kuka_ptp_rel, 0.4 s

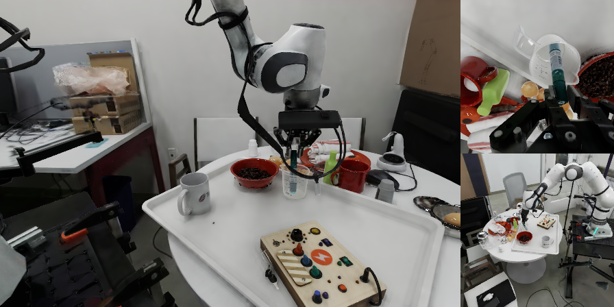R joints -7 46 4 -101 15 155 -58, 695 -11 136, 18 17 -97, -65 76 1, 20. Camera 136 -378 417, 59 71 -39, 75 -66 -6

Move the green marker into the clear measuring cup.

PTP_REL {A1 -0.19, A2 0.08, A3 0.14, A4 0.14, A5 -0.25, A6 -0.03, A7 0.12}
GRIP(0.2)
